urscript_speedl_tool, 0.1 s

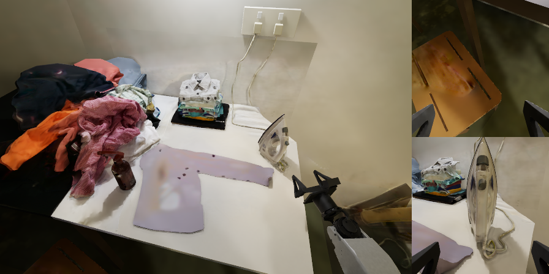R 378 631 468, -25 -5 97, 97 1 25, 89. L -322 745 81, -41 63 66, 89 13 44, 89. Base. Head -29 43. Camera 759, 0 68 74, 100 0 0

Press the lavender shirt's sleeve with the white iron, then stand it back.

speedl(in_tool([-0.019, 0.000, 0.145, 0.04, 0.14, -0.06]), a=5) # right
rq_move(2) # right
speedl(in_tool([0.000, 0.000, 0.000, 0.00, 0.00, 0.00]), a=5) # left
rq_move(2) # left
set_base([0.000, 0.000, 0.00])
set_head([0.00, 0.00])
